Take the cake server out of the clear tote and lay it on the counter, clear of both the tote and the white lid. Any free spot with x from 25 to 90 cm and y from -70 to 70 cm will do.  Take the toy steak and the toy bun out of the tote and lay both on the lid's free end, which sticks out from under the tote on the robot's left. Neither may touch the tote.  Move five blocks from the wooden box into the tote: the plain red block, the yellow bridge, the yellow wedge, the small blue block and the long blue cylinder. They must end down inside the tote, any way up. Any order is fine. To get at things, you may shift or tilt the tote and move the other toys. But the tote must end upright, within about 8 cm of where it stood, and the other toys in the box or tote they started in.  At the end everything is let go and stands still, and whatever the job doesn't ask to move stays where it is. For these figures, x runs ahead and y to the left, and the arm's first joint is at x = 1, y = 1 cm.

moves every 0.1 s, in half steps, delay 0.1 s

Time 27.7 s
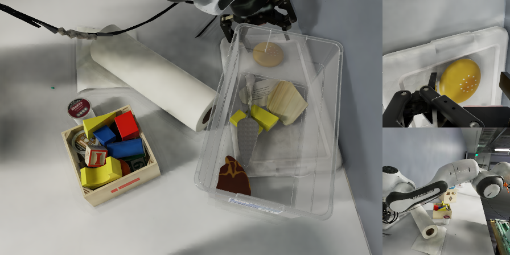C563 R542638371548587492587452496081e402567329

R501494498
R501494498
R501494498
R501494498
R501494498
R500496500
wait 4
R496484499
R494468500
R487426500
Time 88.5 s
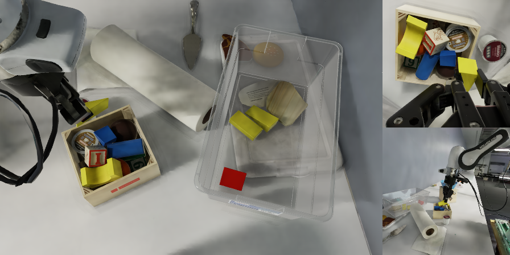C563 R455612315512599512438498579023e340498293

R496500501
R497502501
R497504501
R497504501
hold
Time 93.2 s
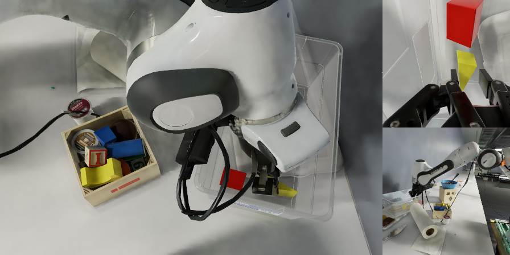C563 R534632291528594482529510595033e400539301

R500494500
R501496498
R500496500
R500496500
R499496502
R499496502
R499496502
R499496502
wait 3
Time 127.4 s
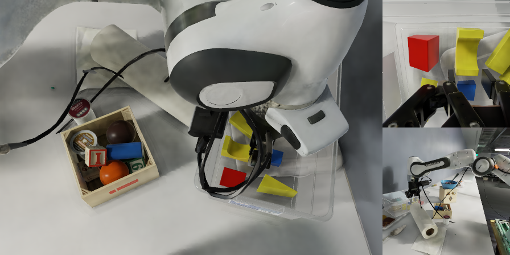C563 R528632306502600500525499597040e407552295

R494500500
R494500500
R494500500
R494500500
R494500500
R494500500
R494500500
R496500501
hold
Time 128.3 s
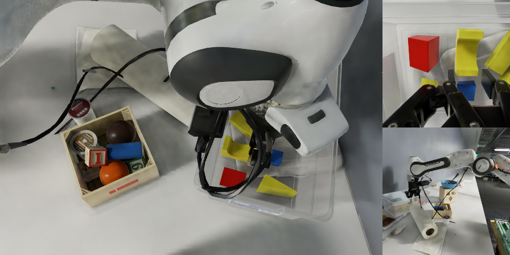C563 R527632306502600500525499597040e407551295

hold
R498482499
R498466499501500498500
R498420499
R498378499501500496500
R489358502501500496500
R480356503502500494500
R451390508503490510512
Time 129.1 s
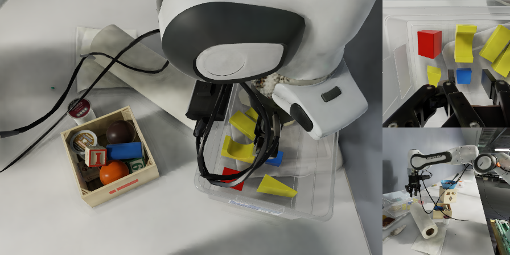C563 R527617305504600500525499597040e405547295

R423426507504482525512
R382464509505470544510
R357486509508462556500
R344500510511460559500
R341504511512460557500
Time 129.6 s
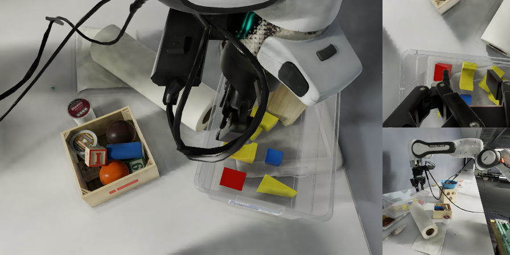C563 R507605305481598497513505599052e402541295

R356512510511464553500
R367520510510468548500
R400534507509478533500
R428548504508486518500
R453546502507492509500
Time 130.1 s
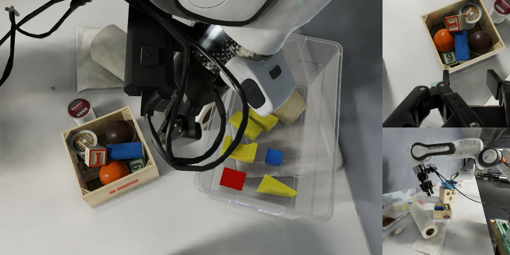C563 R484610306452587494494504600052e401540296

R468540501508496503500
R480522502507498498500
R490508503508498494500
R497500503508498494500
R499496504508498494500
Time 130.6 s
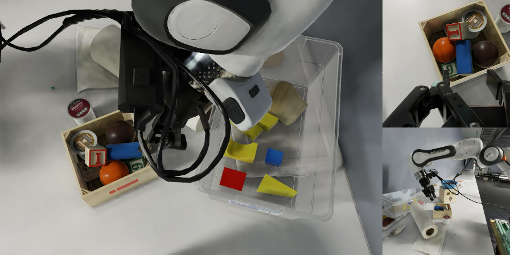C563 R479617306448585492492504600052e400537295

R501496504508498494500
R502498505510498495500
R501498504508498496500
R499498504505500498500
hold
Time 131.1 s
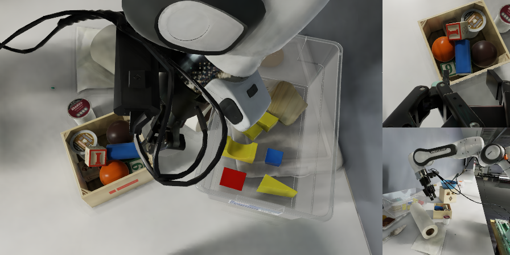C563 R479616306450586494491501600052e399535294

R501500504
hold
hold
hold
hold
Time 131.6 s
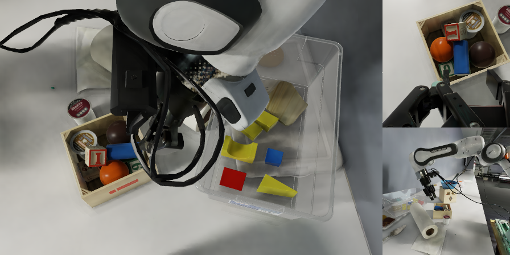C563 R479616307450587495491500600052e398534294

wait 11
R498510499500500500488
R492518499500500500488
R484530498500498500490
R475540498
R467544497
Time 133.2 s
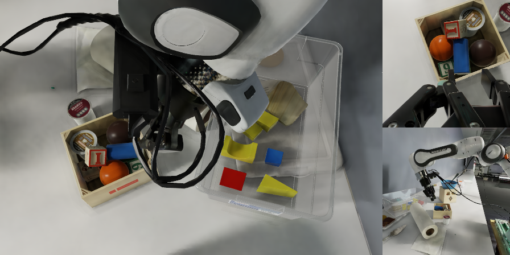C563 R479618307450587495491500600039e398534294

R460544494
R458536492
R458528492
R458520492
R458516493
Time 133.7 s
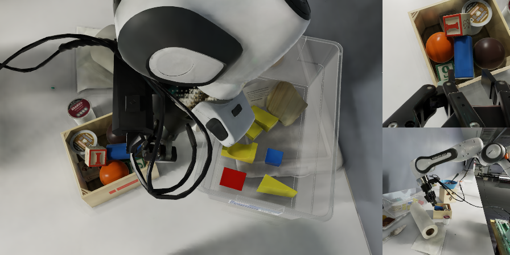C563 R476627307450586495491500600039e398534294

R500500500
R500500500
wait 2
R496494499
R492490499
R490486499
R484486497
R478486496
R472484494
R466486494
R460486492
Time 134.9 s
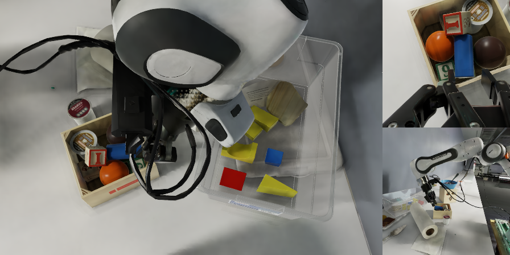C563 R476628307451587496491500600040e397533293

R458488492
R462490493
R465496492499500502500
R466500494
R468502495
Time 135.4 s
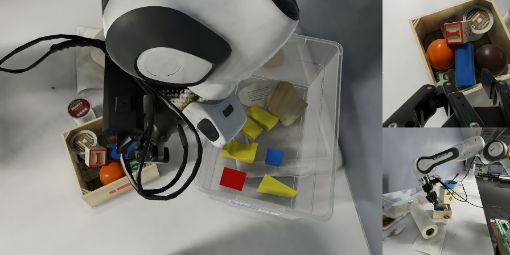C563 R473627306449586495490500600040e396531293

R470506494
R474508495
R476506496
R476506496
R478508496
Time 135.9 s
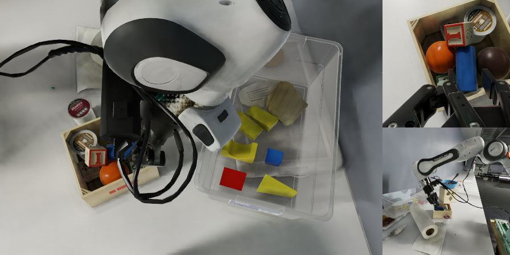C563 R471630306449586495490500600040e396531293

R479506495
R480508495
R480510495
R482508496
R484504497
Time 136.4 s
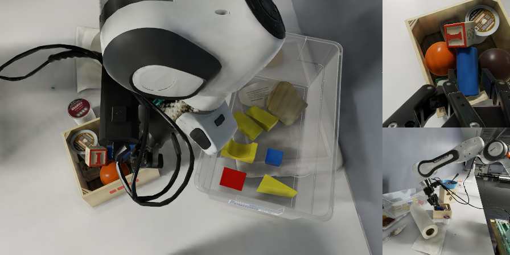C563 R470632306448585495490500600040e396531293

R486500497
R486498497
R486496497
R486496497
R486496497
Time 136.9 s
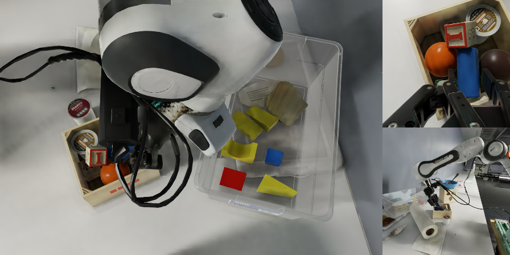C563 R470633306449586495490500600040e395530293

R486496497
R488496498
R492496499
hold
hold
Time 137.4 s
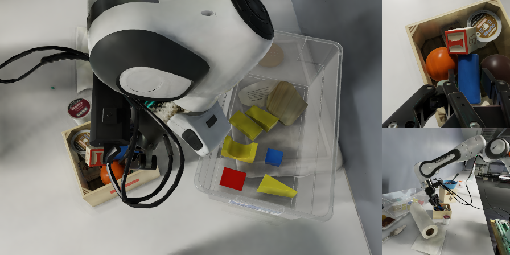C563 R468632306449586495490500600040e394528293

hold
R504502499
R504502499
R504502499
R504502499
R504502501
R504502501
R504502501
R504502501
R504502501
R504502501
R504502501
R504502501
R504502501
R506504502500500500461
R507504505500500500461
R505504504500500500464
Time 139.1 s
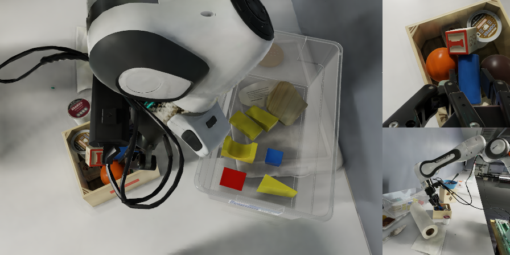C563 R469633306449586495491500600032e394528293

R503502503500500500472
R501502503500500500473
R499502504500500500473
R502490494
R503478484
R505450480
R502424477
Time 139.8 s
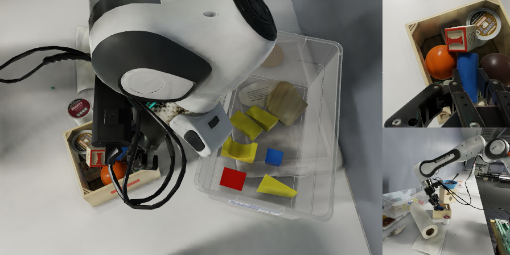C563 R470632305450587495491500600028e394528292

R498416480
R493416485
R487438489
R484458492
R482474491
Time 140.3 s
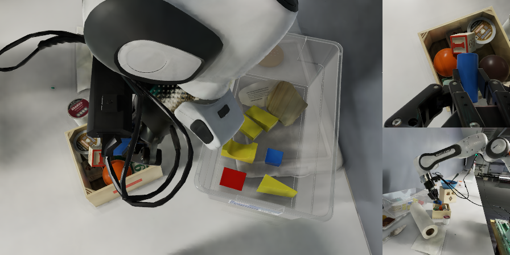C563 R472622304451587496492501600028e393527292

R482482491501496504490
R482484491501496504490
R482484491
R486484493
R489486494
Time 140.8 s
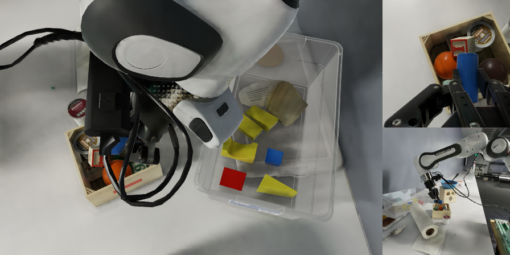C563 R471621303450586495491500600027e392526292

R491490495
R495496496
R494502498
R494504498
R496506501
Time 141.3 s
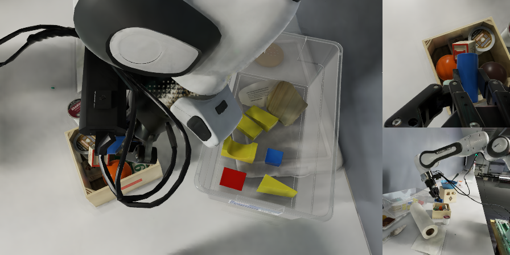C563 R470619303450586495490500600027e392526292

R498504499
hold
hold
R504500499
R504500499
R504502499
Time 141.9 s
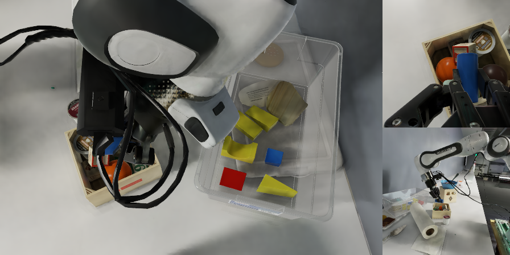C563 R469619303449586495490500600027e391525292

R504502501
R504504501
hold
hold
hold
hold
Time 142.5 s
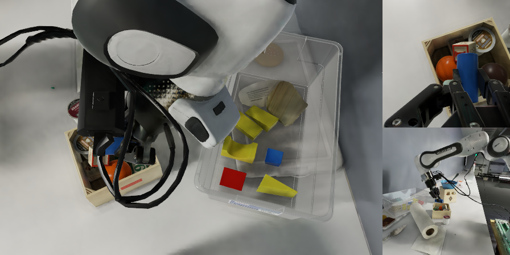C563 R470619303450586495490500600027e391525292

hold
R514488503499502496490
R526478505500504489490
R560444511500512477490
R590414515500518464490
R622398522502524454490
R640392529504526448490
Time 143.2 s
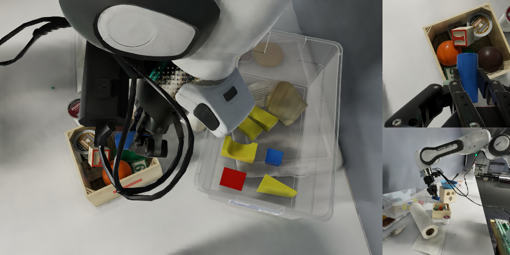C563 R479613303461592496493501600027e390524292

R657414535504528448490
R669438537503528450490
R680470543504526453490
R690494544504526453490
R697512543504526453490
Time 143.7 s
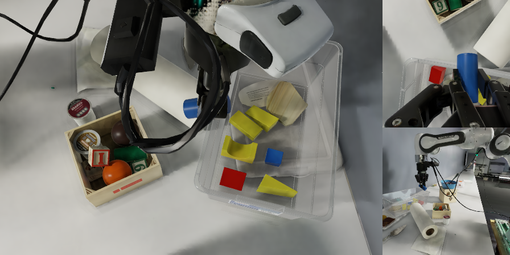C563 R507596308496600501508499600027e390524294

R700520539504526453490
R676540531502522458490
R648558525500520464490
R602604517499514478490
R568640511497510490490
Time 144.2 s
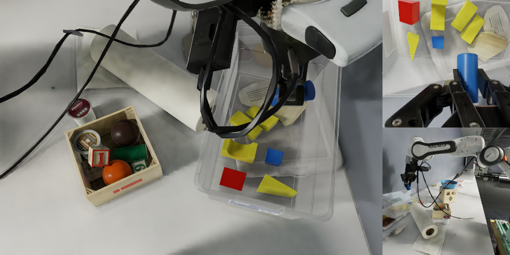C563 R536601314524597504518492598027e400538297

R540650506496508499490
R527644503497506501490
R520612503
R516584502
R512558502
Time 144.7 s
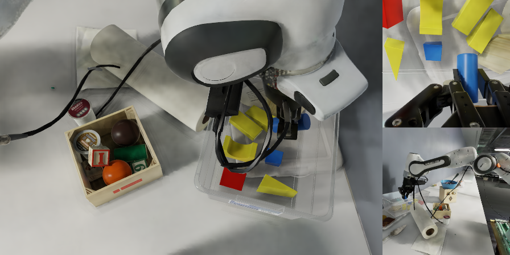C563 R541625315525597504520491598027e406549297

R510542501
R508528503496504501490
R506520502496504501490
R508516503496504501514
R508514503496504501510
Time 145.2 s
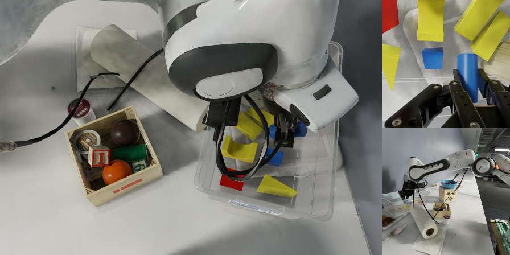C563 R542630315525597504520491598027e407552298

R508514503496504501510
R508514503496504501500
R506512502
R504510501
R503506499
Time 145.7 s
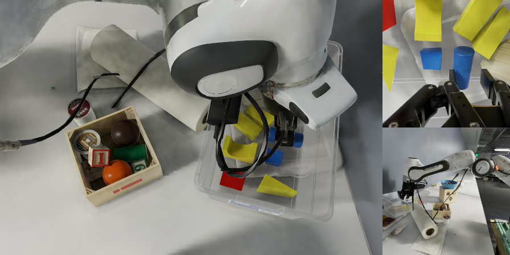C563 R542632315525597502521493598037e407553298

hold
R497498497
R496496499
R496496501
R496498501
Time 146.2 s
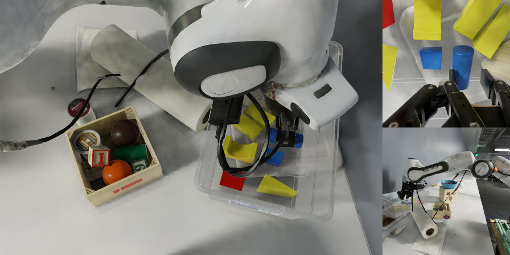C563 R543632315525597501522493597037e408555299

hold
hold
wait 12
R499482502
R499468502
R497430501
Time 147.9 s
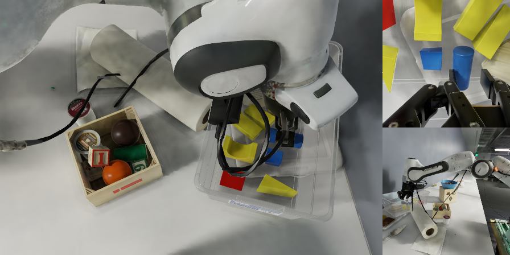C563 R543632315525597501522493597037e407554299

R497398501
R487378500
R479368499
R460388499502500501540
R443410499502500501540
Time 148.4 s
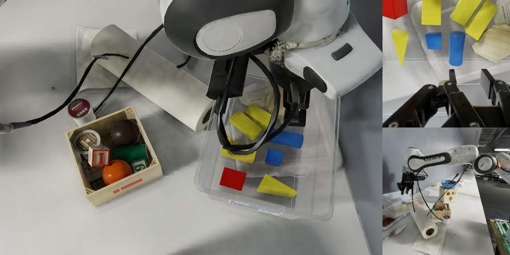C563 R541613314526597500522494597039e404547299

R433436497503500503540
R427452495503500503540
R440466496506502502531
R453476496506502500523
R473490499507502498514
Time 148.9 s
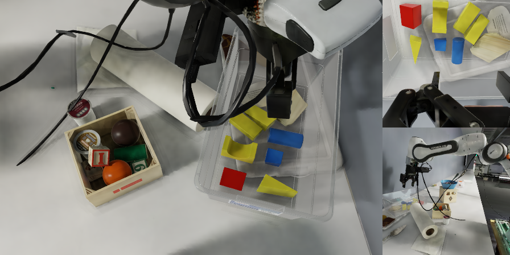C563 R531600314524597499521496598078e397532298

R487498502508502496506
R499502504506502496500
R505504504506502496500
R507502505506502496500
R509498503506502496500
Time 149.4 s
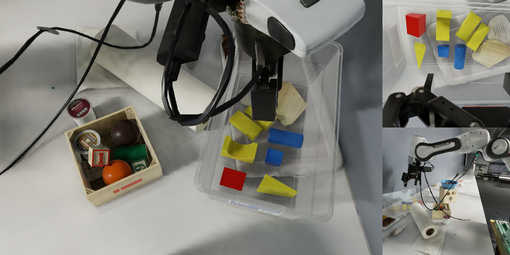C563 R528599313523597499521496598088e393527297

R509498503506502496500
R506496502
R504498501
hold
hold
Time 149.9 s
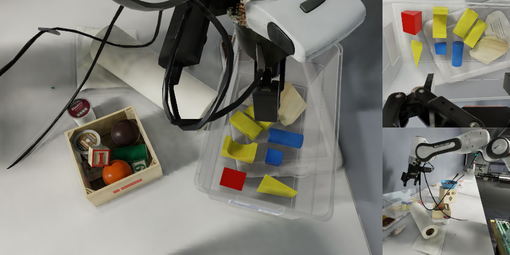C563 R529599314525597501522493597088e393527297

hold
hold
hold
hold
hold
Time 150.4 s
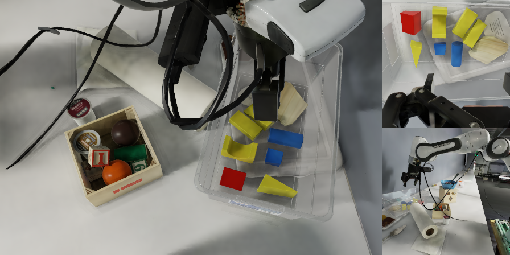C563 R529599314525597502522493597088e393527297

hold
hold
hold
hold
hold
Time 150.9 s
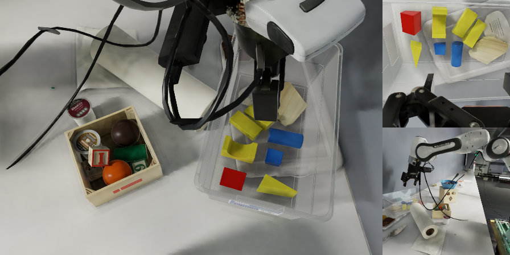C563 R529599314525597502522493597088e393527297

hold
hold
hold
hold
hold
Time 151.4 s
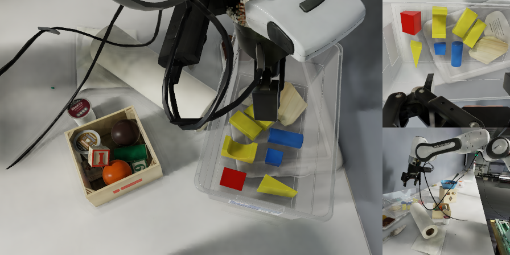C563 R529599314525597502522493597088e393527297

done
